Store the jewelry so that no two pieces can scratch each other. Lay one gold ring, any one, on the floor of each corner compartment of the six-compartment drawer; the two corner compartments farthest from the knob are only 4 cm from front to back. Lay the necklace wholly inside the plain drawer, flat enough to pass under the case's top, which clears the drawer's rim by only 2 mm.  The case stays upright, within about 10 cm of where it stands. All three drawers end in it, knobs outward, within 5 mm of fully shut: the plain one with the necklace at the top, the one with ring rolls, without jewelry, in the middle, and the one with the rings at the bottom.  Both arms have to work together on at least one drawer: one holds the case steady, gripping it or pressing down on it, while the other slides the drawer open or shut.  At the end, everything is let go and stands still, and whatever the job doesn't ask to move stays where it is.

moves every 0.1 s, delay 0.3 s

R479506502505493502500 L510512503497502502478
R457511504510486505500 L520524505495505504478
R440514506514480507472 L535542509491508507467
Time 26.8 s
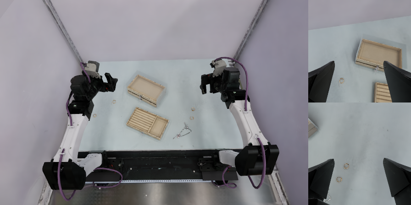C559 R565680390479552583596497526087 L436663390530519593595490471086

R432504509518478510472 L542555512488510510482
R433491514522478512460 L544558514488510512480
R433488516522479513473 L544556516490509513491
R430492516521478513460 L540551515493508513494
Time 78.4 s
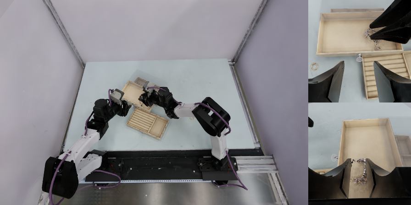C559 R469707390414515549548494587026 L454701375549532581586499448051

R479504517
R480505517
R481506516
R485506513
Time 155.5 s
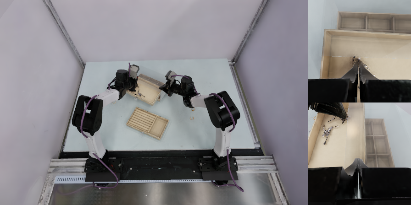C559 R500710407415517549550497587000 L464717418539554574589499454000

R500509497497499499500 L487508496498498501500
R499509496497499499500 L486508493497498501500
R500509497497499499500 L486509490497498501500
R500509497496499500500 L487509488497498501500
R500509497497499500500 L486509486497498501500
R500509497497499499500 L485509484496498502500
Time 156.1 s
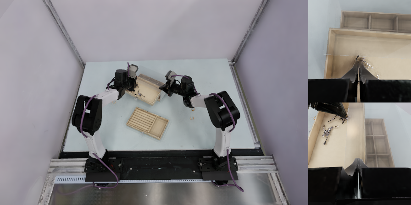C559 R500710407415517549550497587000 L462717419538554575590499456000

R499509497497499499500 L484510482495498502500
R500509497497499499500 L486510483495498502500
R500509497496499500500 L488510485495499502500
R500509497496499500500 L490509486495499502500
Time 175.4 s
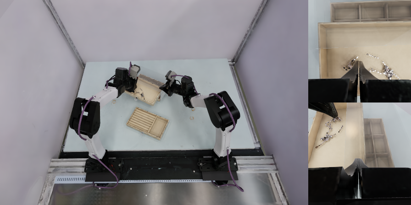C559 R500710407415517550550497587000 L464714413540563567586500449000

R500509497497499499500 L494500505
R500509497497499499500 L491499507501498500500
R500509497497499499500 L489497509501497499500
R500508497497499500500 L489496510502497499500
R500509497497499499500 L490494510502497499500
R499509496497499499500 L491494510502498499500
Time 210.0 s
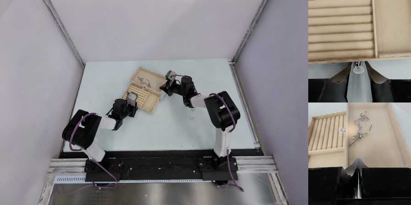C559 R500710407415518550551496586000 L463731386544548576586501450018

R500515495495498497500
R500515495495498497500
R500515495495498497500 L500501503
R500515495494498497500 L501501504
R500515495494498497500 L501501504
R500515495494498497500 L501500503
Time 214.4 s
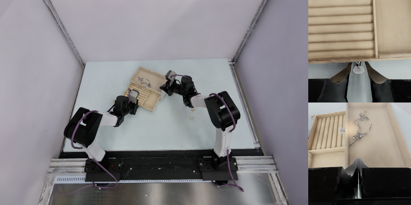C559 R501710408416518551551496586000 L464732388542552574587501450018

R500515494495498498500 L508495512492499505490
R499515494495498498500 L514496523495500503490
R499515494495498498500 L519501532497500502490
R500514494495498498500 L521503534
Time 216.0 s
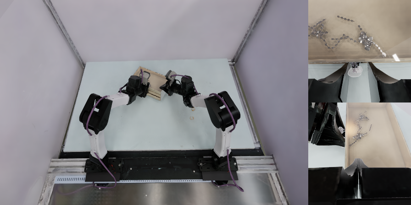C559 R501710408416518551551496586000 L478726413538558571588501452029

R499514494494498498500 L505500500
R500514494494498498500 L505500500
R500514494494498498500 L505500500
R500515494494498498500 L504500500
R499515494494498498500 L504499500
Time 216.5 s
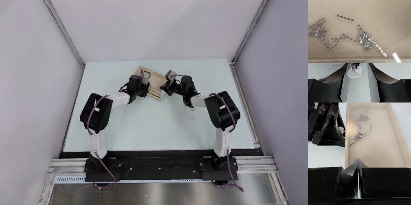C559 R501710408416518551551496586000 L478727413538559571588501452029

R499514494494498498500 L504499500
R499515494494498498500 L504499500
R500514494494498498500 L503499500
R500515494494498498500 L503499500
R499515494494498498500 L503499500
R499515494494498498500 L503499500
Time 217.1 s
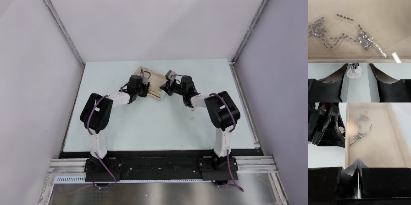C559 R501710408416518551551496586000 L478727413538560571588501453029

R499514494494498498500 L503499500
R500515494494498498500 L503499500
R499514494494498498500 L503499500
R498512494495497499500 L503499500
R497509494496497500500 L503498500
R497491494501495505500 L503496502502501499500
R497474495505493510500 L504494504504501498500
R499462496508493513500 L503490503507501496500
R497452495511491515500 L501486501511501494500
R496457497511493512500 L496486497512500494506
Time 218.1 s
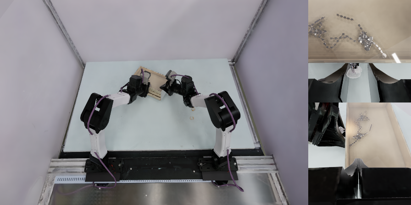C559 R501710408416518551552496586000 L479727413538559571588500453029

R495461499511494509500 L491488493512500494506
R491462507511497508500 L488487490511499495507
R488463513511500507500 L484486488510499496500
R485463519510501506500 L483486486509499496505
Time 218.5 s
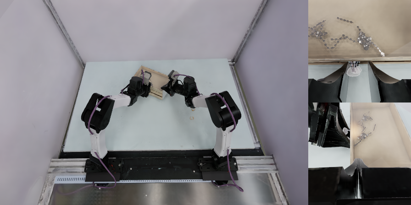C559 R503710407415516550551501586000 L481726414542551575587500451033

R483463525510502506500 L481488485508498497500
R482464529511504506500 L480492485507498497506
R481464528511504506500 L478497484506497498500
R481464527511504506500 L478504484502497500500
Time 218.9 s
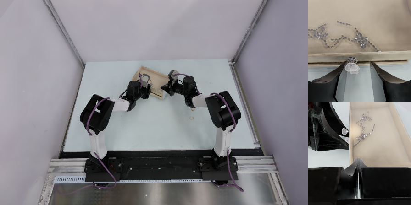C559 R502710408415517551552503586000 L482723413546539580587500450039

R481465528511505505500 L478510486499497502500
R481465528511505505500 L479514489496497504500
R481466528510505505500 L479517490495496505500
R481466527510505505500 L478522491493496506500
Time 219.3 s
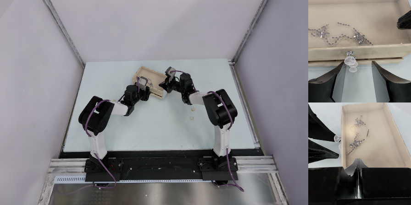C559 R499710414418518554555503583000 L481721410549530582586499449044

R481467527510505506500 L479527491492496506500
R481467527510505506500 L479531492491496507500
R481467527510504506500 L479536492490496507500
R481467526510504506500 L479539492489496507500
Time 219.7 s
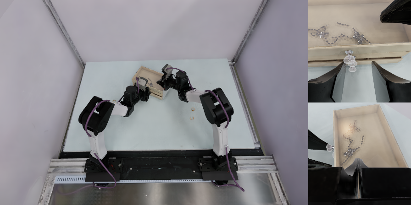C559 R496710419421520558560502580000 L481721410549529582586499449044

R480466525510503506500 L480539493489496507500
R483465519510502507500 L481535496490496507500
R485464514511500507500 L481531498491496507500
R488464510511499507500 L483526501493496506500
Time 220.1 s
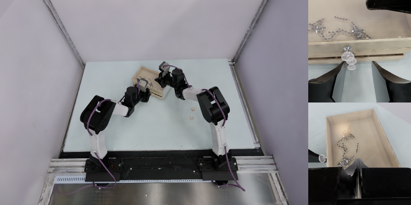C559 R493710425424521562564501577000 L481725409549532581586499448044

R488464509511498507500 L484522503494496506500
R488473509509498507500 L484521502494496506500
R488482509508498506500 L483522501493496506500
R489490508506498504500 L481521498493495506500
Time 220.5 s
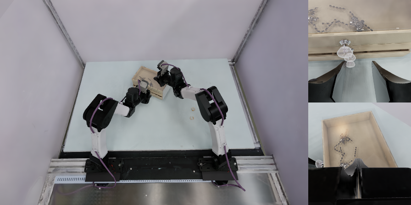C559 R492710427425521563565501576000 L482730410549535580586498448044

R490499506503498502500 L481520496493496506500
R492505504500499499500 L480519495493496506500
R494511502498499496500 L480519495493496506500
R493510502498498496500 L480519495493496506500
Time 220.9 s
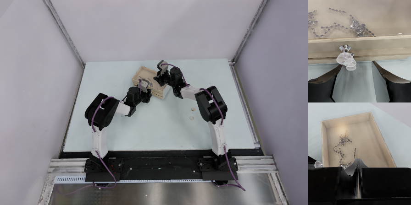C559 R491710427425520563565501576000 L482731411549534580586498448044

R493511502498498495500 L480519495493496506500
R494510502498499496500 L482519494493496506500
R494510501 L483519494493496506500
R494511501 L485518494493497506500
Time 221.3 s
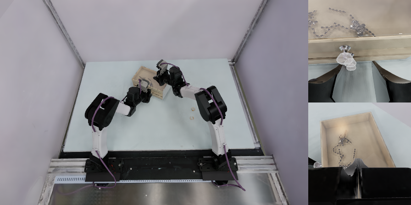C559 R491710428426522563565500576000 L482731411549534580586498448044

R495511501 L487514495495497504500
R495510501 L490508496497498503500
R495510501 L495503497
R494510501 L499498500
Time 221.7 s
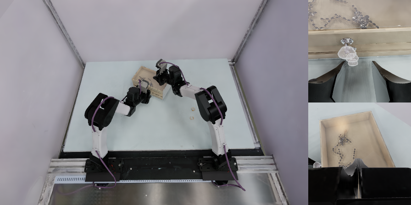C559 R491710428426524563565500576000 L480734410547540579586499450044

R494510501 L500497500
R494510501 L500497500
R495510501 L500497500
R495510501 L500497500
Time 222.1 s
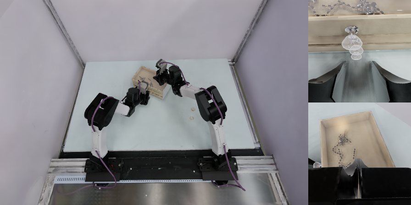C559 R491710428426525563565500576000 L478736409545543579587499451044

R494510501 L500497500
R494510501 L500497500
R494510501 L501497501
R495510501 L501497501
R495510501 L502497501
R495510501 L503496504
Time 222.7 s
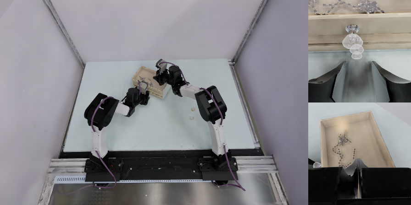C559 R491710428426525563565500576000 L478736409544543579587500451044

R494510501 L504495507502500499500
R495510501 L505495510
R495510501 L506495513
R495510501 L507495515503500499500
R494510501 L508496517503500498500
R495510501 L507499515
R495510501 L506502512
R494510501 L505502510
R495510501 L505500509
R495511500 L504501509501501499460
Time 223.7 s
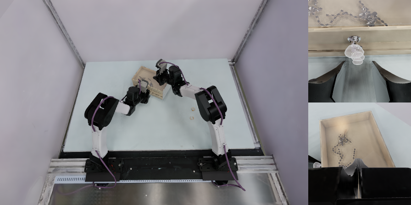C559 R491710428426525563565500576000 L479735411544541580587500451044

R495512500 L504502507501501500460
R495513500499499498500 L498500497500500500468
R495515499498499497500 L494499488499500501483
R495514500498499498500 L488497475499501500483
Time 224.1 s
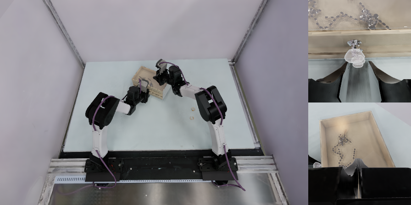C559 R491710428426525563565500576000 L479735413544541580587500451025

R495514500 L482495463500501500483
R495513500 L477496455
R495514500 L477496455
R495514500 L479497461
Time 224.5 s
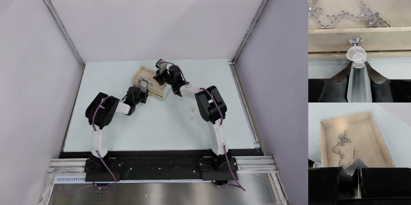C559 R491710428426525563565500576000 L478735411544541580587500451018

R495514500 L481497464501501500490
R495514500 L485497471
R495514500 L487496475500500500490
R495514500 L491496481
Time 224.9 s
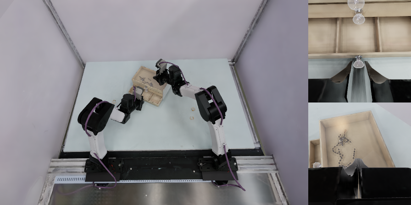C559 R491710428426525563565500576000 L471736398544542579588500452018

R495514500 L493496485
R495513500 L495496490
R495513500 L497496492
R495514500 L497496494
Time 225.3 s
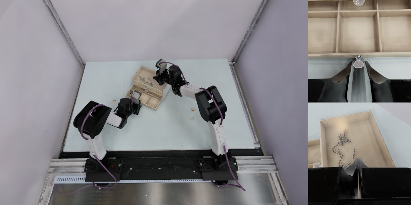C559 R491710428426525563565500576000 L468736392543544579588500452018

R495514500 L497496494
R495514500 L498496494
R495514500 L497496494
R495514500 L498496495
R495514500 L499496498
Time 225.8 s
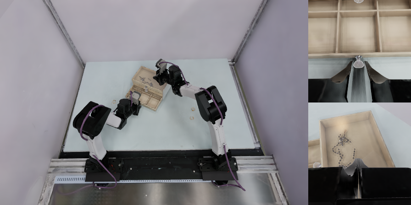C559 R491710428426525563565500576000 L467736391543544579588500452018

R495513500 L501496500
R495514500 L502496502
R495514500 L502496502
R495514500 L502496502
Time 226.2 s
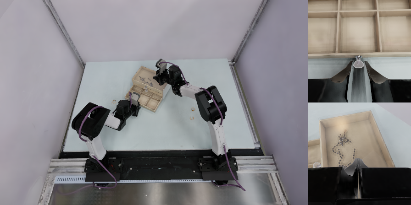C559 R491710428426525563565500576000 L466736389543544579588500452018

R495514500 L501496502
R495514500 L501496502
R495513500 L501496502
R495514500 L501496502
R495514500 L501497501
R495513500 L501497501
R495513500 L501498501
R495514500 L501498501
R495513500 L501498501
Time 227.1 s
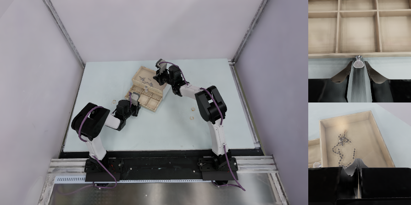C559 R491710428426525563565500576000 L466736389543543579588500452018

R495513500 L501498501
R495514500 L501498501
R495514500 L501498501
R495513500 L501499501
R495513500 L501498501
R495513500
R495514500 L501499501
R495514500 L501498501500500500535
R495513500 L501499501500500500535
R495514500 L501499501500500500531
R495513500 L499507498
R495514500 L498512496495500502500
R495514500 L498512496495500502500
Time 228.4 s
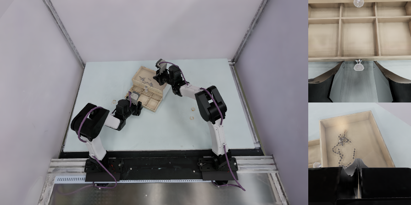C559 R491710428426525563565500576000 L467733390544540581588501452050

R495514500 L499512496495500502500
R494494501504499503500 L493506486497500501500
R493475501509499507500 L487499477
R497460500512499510514 L486483473503499498500
R501447497515500512513 L485468474508499497500
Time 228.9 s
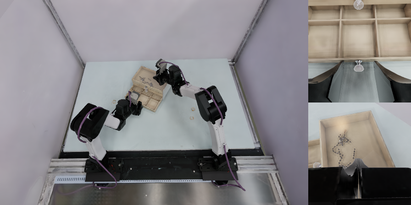C559 R491710428426525563565500576000 L467733390544540580588501452051

R509441493514501512523 L477462490508494496500
R514435491514501511512 L466467502505489497500
R517430490515501511524 L445487517496481501492
R522425493516502511517 L432504525488476503492
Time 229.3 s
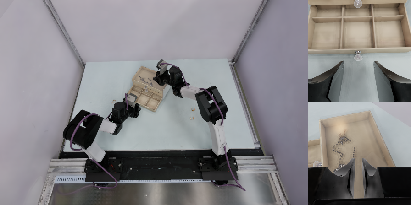C559 R492710427427523564566500576014 L464726385545535582588501452051

R515425500517501511512 L427513531483474504491
R506426506519500512500 L428513533482473503500
R497426511521499512500 L438517526481477503500
R493425511522498512500 L448521518481480502500
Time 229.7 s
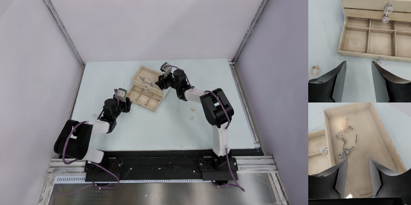C559 R499710420428527564567502574039 L448717391530532590595501468043

R493426511522498512500 L463521508484486502500
R493426510522498512500 L473518503488489501500
R493427511522498512500 L484515498491493501500
R494432511521498511500 L491512497494495501500
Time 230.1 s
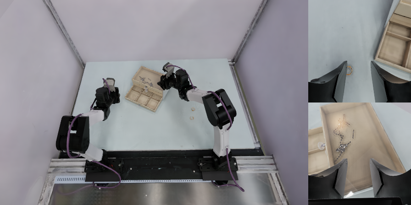C559 R501710420429528565568503573039 L430717402509544590600500490041

R494443511519498510500 L494508498496497501500
R493458510516499508500 L495506499498497501500
R494469509513499506500 L496505499498497500500
R494476507511499504500 L496505500498497500500
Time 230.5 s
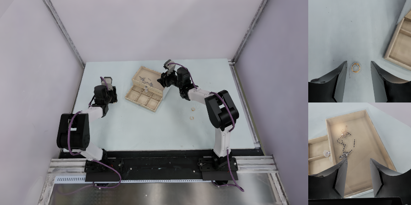C559 R501700420428521566568502573039 L426720402504550587600500495041

R495482506508499503500 L496504500
R497488504506500502500 L497503500
R498495503504500501500
R499502501
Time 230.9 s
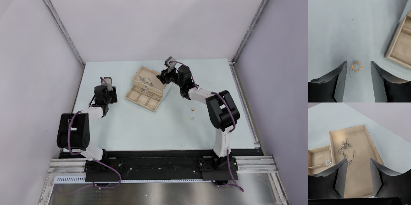C559 R500693422427512567568499574039 L425721402503551586600500497041

R499505500
R500508500
R500510500
R501510500
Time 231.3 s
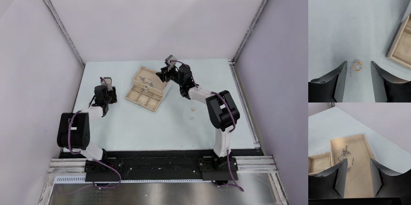C559 R499689423426506567567496574039 L425722402502552585600500498041

R500509500
R501509500
R501509500
R501507500
R501505499
R501504499
